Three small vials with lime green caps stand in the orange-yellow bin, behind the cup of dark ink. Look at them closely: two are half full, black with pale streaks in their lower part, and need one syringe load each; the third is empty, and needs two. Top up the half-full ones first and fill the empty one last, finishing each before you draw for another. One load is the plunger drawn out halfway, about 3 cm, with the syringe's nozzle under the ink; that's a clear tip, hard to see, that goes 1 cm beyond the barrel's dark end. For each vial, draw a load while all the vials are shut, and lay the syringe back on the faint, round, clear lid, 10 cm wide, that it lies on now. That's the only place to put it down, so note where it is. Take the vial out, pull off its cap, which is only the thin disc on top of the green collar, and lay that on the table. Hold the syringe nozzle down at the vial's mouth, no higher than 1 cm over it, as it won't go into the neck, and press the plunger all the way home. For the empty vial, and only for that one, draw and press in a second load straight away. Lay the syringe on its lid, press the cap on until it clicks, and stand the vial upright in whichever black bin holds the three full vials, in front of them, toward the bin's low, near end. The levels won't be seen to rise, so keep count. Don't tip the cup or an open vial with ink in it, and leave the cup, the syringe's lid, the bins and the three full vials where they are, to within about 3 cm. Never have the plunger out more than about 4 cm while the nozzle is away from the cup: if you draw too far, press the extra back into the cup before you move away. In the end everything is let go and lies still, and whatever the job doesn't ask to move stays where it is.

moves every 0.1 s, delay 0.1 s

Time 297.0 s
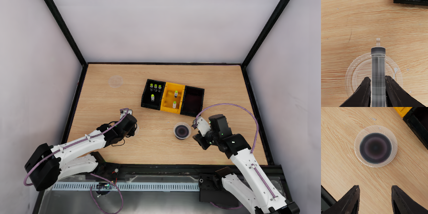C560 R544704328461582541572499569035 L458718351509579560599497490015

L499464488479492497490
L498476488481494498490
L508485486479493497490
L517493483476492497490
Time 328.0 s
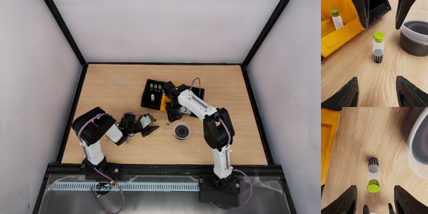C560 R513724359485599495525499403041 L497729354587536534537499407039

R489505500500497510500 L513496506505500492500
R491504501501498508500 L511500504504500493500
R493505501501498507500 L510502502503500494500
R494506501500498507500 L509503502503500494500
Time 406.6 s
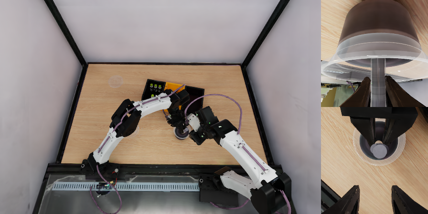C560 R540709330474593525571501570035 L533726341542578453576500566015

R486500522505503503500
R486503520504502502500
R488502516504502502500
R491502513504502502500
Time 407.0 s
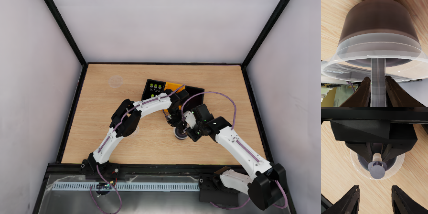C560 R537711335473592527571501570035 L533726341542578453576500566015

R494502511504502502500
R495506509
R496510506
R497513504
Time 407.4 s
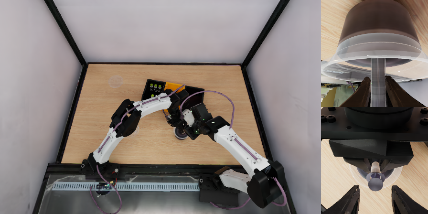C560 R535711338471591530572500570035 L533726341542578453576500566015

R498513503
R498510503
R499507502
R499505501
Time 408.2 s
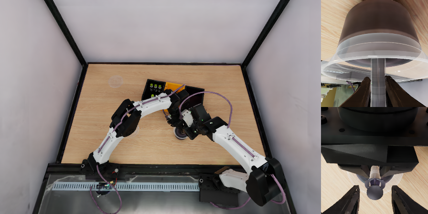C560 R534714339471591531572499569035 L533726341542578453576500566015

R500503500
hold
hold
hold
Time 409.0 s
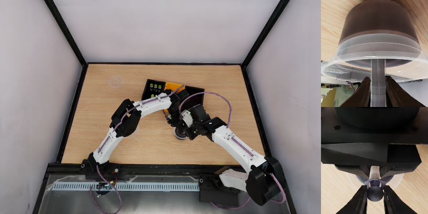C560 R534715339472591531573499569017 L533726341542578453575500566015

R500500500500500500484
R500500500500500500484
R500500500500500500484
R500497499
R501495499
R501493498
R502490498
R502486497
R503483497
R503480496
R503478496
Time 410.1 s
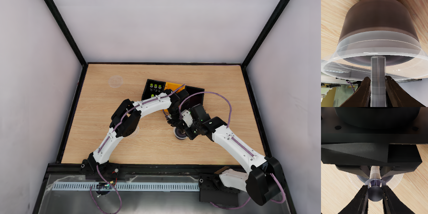C560 R534714338472591530573499569016 L533725340542577453575499566015

R503477495 L499502501
R503475495 L499504502
R502477496 L498506503
R501479497 L498506503
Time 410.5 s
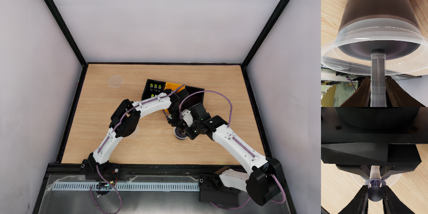C560 R535712338473592529573499569016 L534724340543576452575499566015

R501482497 L498506503
R501483497 L498506503
R501483498 L498506503
R501483498 L498506503
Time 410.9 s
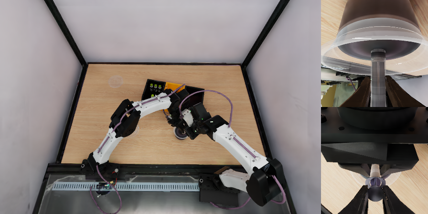C560 R535711338473592529573499569016 L534724340543576452575499566015

R501485498 L498506503
R500491499 L498505502
R500496500 L499504501
L499504501
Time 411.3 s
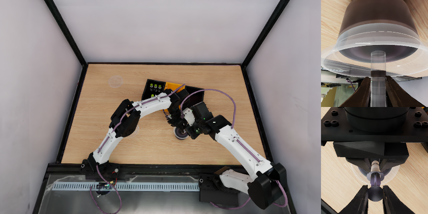C560 R535707337472591531573499568016 L533724340542577453576499566015

L499504500
L499503500
L499504500
L499503500
L499503500
L500503500
L499503500
L499503500
L499503500
R500499500 L500503500
R500496499 L500503500
R500497499 L500503500
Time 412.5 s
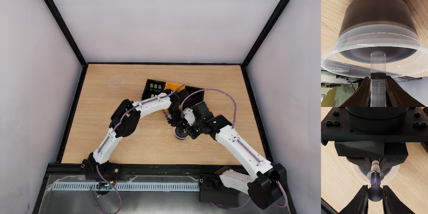C560 R535707337472591531573499569016 L533725340542577453576499566015

R500498499
hold
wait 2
R500499500500499499520
R500499500500499499520
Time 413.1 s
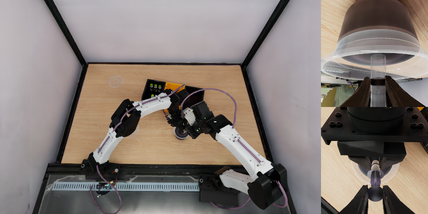C560 R535706337472591531573499569017 L533725341542578453576499565015

R500499500500499499519
R500503500 L502494497
R500505499 L504488496498499498490
R500505499 L504488497498499497490
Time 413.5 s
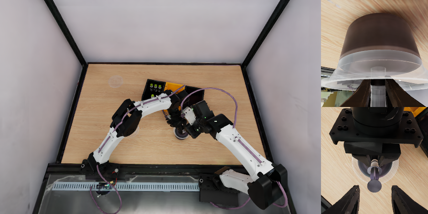C560 R535705337472591531572499569035 L532728341539580454576500565015

R500505499 L504488497498499497490
R502497498 L504488497498499497490
R504490496 L504489497498499498490
R510484489 L503490498
R515477484 L503490499
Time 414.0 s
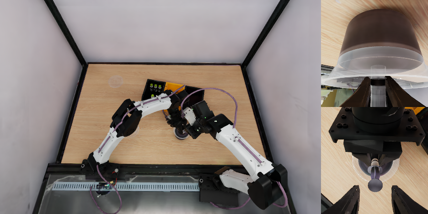C560 R536704336472592529572499569035 L532728341540578453576501565015

R522475475 L502491499
R528477469 L502492500
R526483469 L501493500
R518492477 L501479500
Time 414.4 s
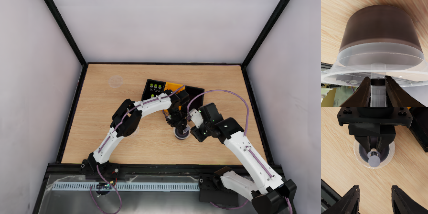C560 R542697330472590533573498569035 L533727341541578452575501566015

R509499486497499499500 L501465500
R503503493496499499500 L496455500505502501490
R501503496 L489452499509505503490
R500502498 L485467496508505505490
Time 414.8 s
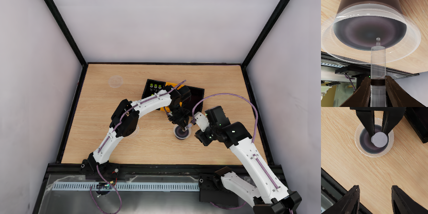C560 R545696326473591532572498569035 L534717342543578454575497566015

R498502503497504502493 L471483498513508508490
R496503509496509502493 L459496500517510511490
R497502509496509502495 L463506501515509511490
R495501513497513503500 L459509503517510510490
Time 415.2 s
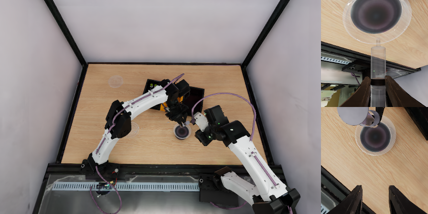C560 R545698326474592528574500568029 L528706341540583461578492561015

R494497517498515504500 L456514506518511510490
R493496519499516504500 L456519506518511510490
R492497523498519505500 L455515511521511509490
R491498524498521505500 L454514516522511508490
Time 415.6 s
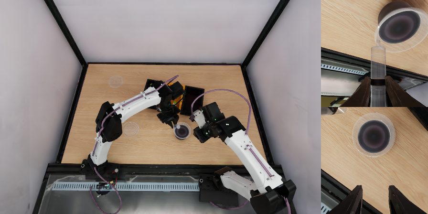C560 R544699329475594525581506559029 L516705339530590468584491553015

R492498523498520505500 L457514517521510507490
R491498525498521504500 L456514519522510507490
R492498526498522504500 L454515519523511508490
R492497525499520504500 L458515518521510508490
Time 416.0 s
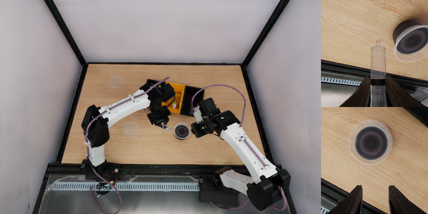C560 R542701333476594523589512544029 L503705340524595481589486544015

R492499524499521504500 L456514519522511509490
R492499524498522504500 L455513521523511509490
R493498524499521503500 L458515519521510510490
R492499525498521503500 L456513520522510510490
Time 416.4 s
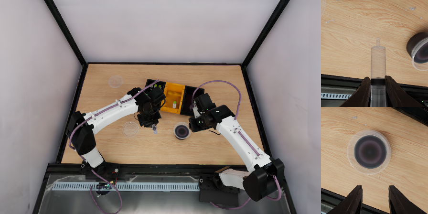C560 R540702339478595521595516527029 L490705340519598495593483534015

R493499525498522503500 L455512521523511510490
R493499523498520503500 L457514520521510510490
R493499524498521503500 L455512520521510511490
R493500524497522503500 L455511521522511511490
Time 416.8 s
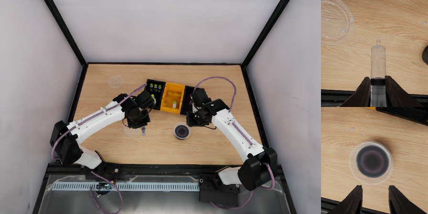C560 R537704344479596519598520508029 L476705342516598512596482522015

R493499522498520503500 L458512520521510511490
R493501524497523503500 L457516520523511512490
R492502525495525503500 L458520521525512513490
R491502528494527503500 L466535521527513514490
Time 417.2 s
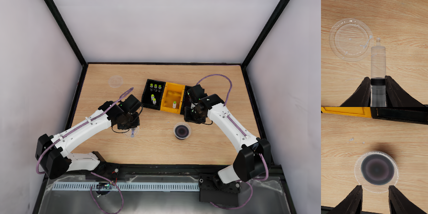C560 R535705349480596517597522492029 L465706342514596526598483511015

R491504528493528504500 L475543521528513514490
R495503518495522503500 L488535523524510512490
R496502514494522503500 L496534524524509510490
R497501514494522503500 L503533524525509509490
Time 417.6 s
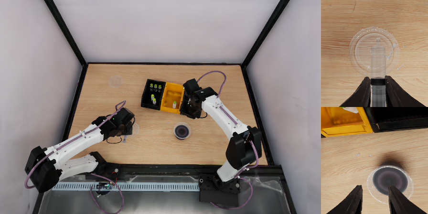C560 R532707357480597516593523470029 L456718342510591541600490498015

R496500516494520502500 L502535521524508508490
R496504518493523503500 L501522519519505507490
R495505518491525503500 L502506521516501504490
R494506521490528504500 L503498520512500503490
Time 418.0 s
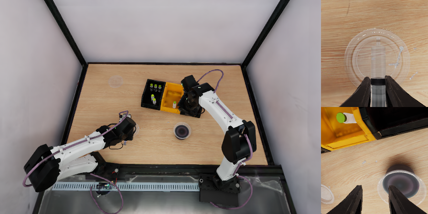C560 R530707362481597514585524454029 L457728344510585552599495488015

R493506522489529504500 L499501514509499505490
R493507521489530504500 L496504510506499506490
R494506519488530504500 L495506508506499506490
R494506519488530504500 L495506507505499506490
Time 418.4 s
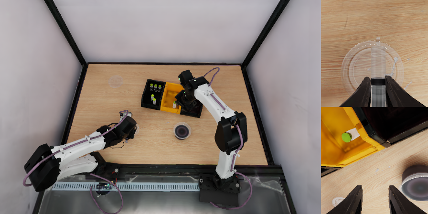C560 R527710370479597511571523433029 L458726347511581557599495488015

R494506519488530504500 L496504505504499504490
R494507518488530504500 L498500504502499502490
R494507517487530504500 L499499503
R495507515487529503500
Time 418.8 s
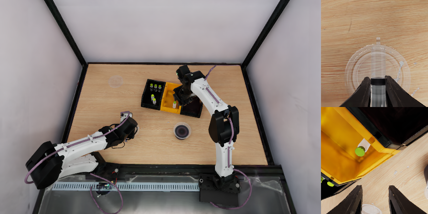C560 R523712379477597509551520416029 L457727348507580560599500488015

R496506513488526503500
R498506508489523502500
R500504502491517501500
R500502501492515501500
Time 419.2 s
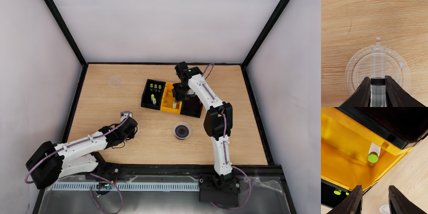C560 R521714384475597506531514406029 L457727348507579560599500488015

R500502502493513501500
R500503504493513501500
R500505504493513500500
R500505503492513500500
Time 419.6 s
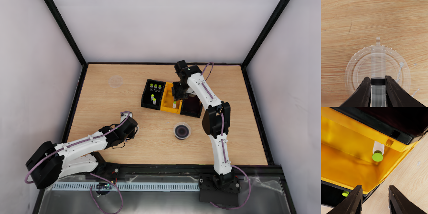C560 R520714387473596505521511403029 L457727348507580560599500488015

R501504502493512500500
R502503499494509500500
R503502496495507499500
R503502495496505499500
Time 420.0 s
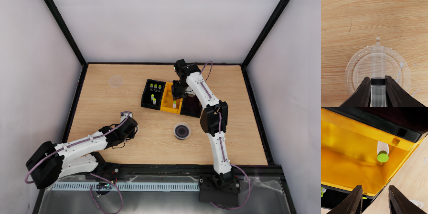C560 R519715388473596504514508401029 L457727348507580560599500488015

R503501496497504499500
R503501496497504499500
R503501497497503499500
R503501497497503499500
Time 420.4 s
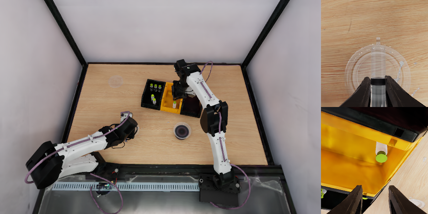C560 R519715388473596504512507401029 L457728348507580560599500488015

R502501497
R502501499
hold
hold
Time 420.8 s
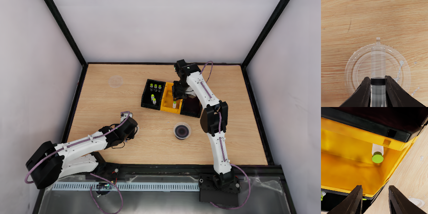C560 R520715387473596502510505401029 L457728348508580559599500488015

hold
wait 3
R500508500499499500500 L500505500
R500516500498499499500 L501510500
R500516500 L501510500
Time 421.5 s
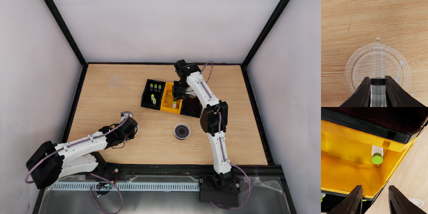C560 R520715387474596502510504401029 L457728348507580559599500488015

R500520500 L501511500
R501520499498499499500 L501510500
R501520499 L501509500
R500515501 L501508500
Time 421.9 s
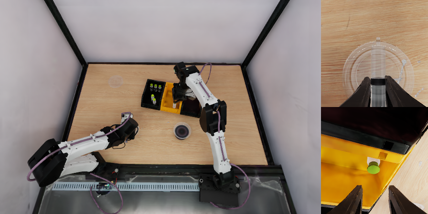C560 R520720386475597498510501400029 L457731348507581558599501488015

R500515501 L502507500
R500514502 L502507500
R500514502 L501508499
R500514502 L501509499
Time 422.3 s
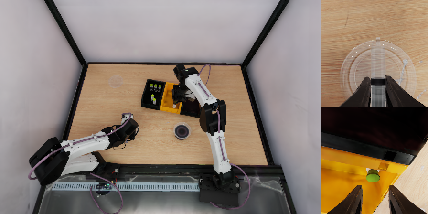C560 R520723386475597498510500400029 L457733348507581559599501488015

R500514501 L501508500
R500512501 L501507500
R500508501 L501504500
R500505502 L501503500
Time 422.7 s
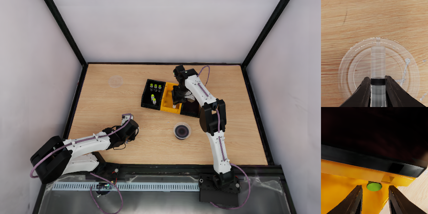C560 R520726387475597498510500400029 L457734348507581559599501488015

R500505500 L501503499
R500504500 L500503499
R500504500 L500503498
R501503500 L500503498
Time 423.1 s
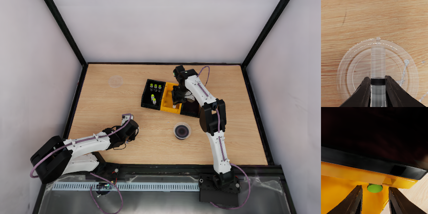C560 R520726387475597498510500400029 L457734348507580559599500488015

hold
hold
hold
R500498500
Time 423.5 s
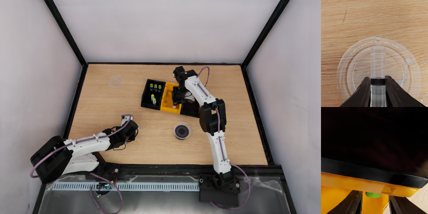C560 R520727387475597498510500400029 L457735348507580559599499488015

R500498500
R500498499
R500496500
R500497500
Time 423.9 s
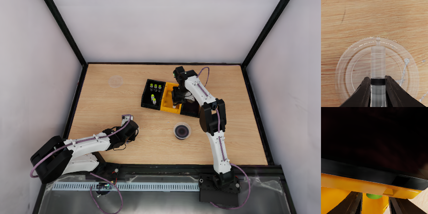C560 R520728387475597498510500401029 L457735348508580559599499488015

R500495500
R499494500
R499494501
R499494501
R499494501
R499494501
R499494501
R499494501
R499494501
R499494500
R500496500
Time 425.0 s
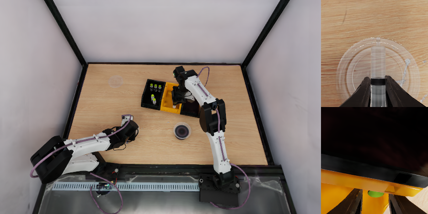C560 R520727387475597498510501401029 L457735348507580560599500488015

R500497499
R500497499
R500498499
hold
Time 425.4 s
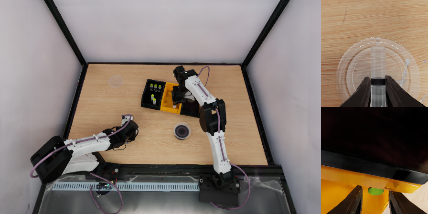C560 R520727387475597498510501401029 L457735348507580560599500488015

hold
hold
hold
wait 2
R500502500
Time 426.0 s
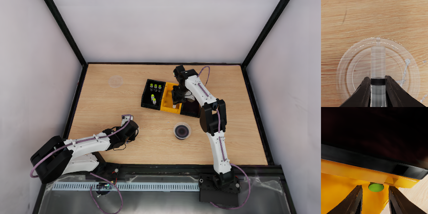C560 R520726387475597499510502401029 L457735348507580560599500488015

R500502499
R500502499
R501505499
R502507498
R502507498
R501505501
R500501504
